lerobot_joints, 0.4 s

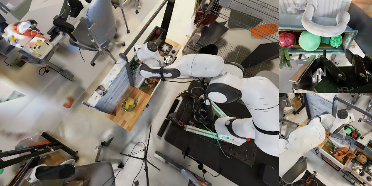R joints -11 66 10 -61 0 152 -15, 871 -49 323, 44 10 -89, -12 99 6, 57. Camera 558 315 1152, 14 -22 -96, -85 -53 0
{"j1.pos": -10.7, "j2.pos": 66.0, "j3.pos": 9.9, "j4.pos": -61.0, "j5.pos": 0.2, "j6.pos": 151.9, "j7.pos": -14.8, "grip.pos": 64}

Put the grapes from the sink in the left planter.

{"j1.pos": -14.0, "j2.pos": 51.0, "j3.pos": 11.7, "j4.pos": -83.8, "j5.pos": 1.3, "j6.pos": 158.7, "j7.pos": -16.1, "grip.pos": 100}
